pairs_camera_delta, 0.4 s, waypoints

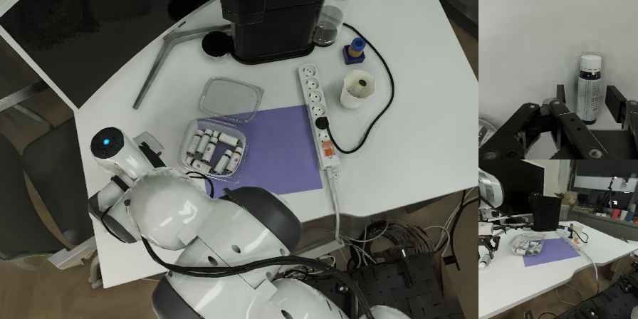R -253 65 1159, 2 29 96, -100 0 2, 48. Camera 1163, 0 -29 -96

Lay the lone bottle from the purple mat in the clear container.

position x=-10 y=-4 z=+9 rotation rx=+0.2 ry=-1.2 rz=-0.5 grip=-1
